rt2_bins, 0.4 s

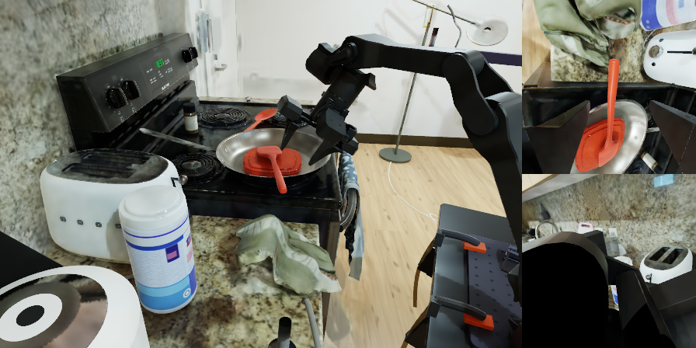R 412 -260 199, 50 15 -85, 81 25 52, 70. Camera 327 406 519, 21 -85 -49, -97 -25 0

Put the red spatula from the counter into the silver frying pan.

1 128 128 128 128 128 128 46
